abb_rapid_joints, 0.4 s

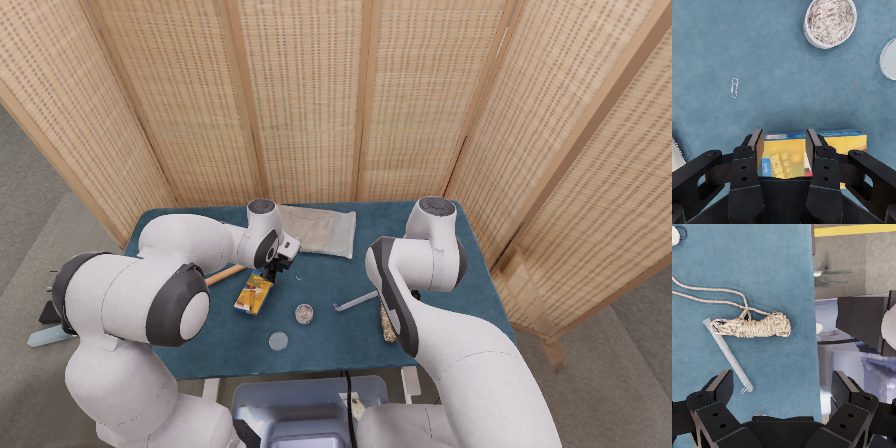R joints 1 -40 -1 -153 0 112 46, 331 -249 298, -2 1 -100, -100 1 2, 85. L joints -8 6 -6 -139 0 144 49, 475 131 120, -1 -1 -100, -95 32 1, 38. Camera -113 -68 1098, 64 1 -77, 4 -100 2
T_ROB_R: MoveAbsJ [0.7,-39.5,-1.0,-152.8,0.1,112.3,45.6], vmax, fine, tool0;
T_ROB_R: g_MoveTo 85.0;
T_ROB_L: MoveAbsJ [-8.0,5.9,-5.6,-138.7,0.4,144.1,49.4], vmax, fine, tool0;
T_ROB_L: g_MoveTo 37.6;

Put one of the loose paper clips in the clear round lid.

T_ROB_L: MoveAbsJ [-9.4,17.0,-6.1,-130.6,2.8,147.3,49.9], vmax, fine, tool0;
T_ROB_L: g_MoveTo 23.2;
